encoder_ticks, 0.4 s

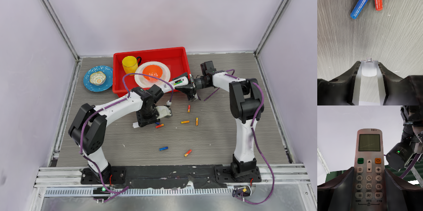R joints 12 124 84 -25 -83 116, 388 -42 175, -17 98 -10, -99 -17 1, 47. L joints -41 99 71 -57 0 38, 240 126 66, 6 -5 -100, -98 -20 -5, 26. Camera -176 18 947, 50 3 -86, -1 -100 -4
2190,3456,3004,1763,1101,3362,47,1585,3179,2855,1399,2043,2476,26

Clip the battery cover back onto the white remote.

2190,3456,3004,1763,1101,3362,36,1562,3125,2966,1322,2070,2367,16
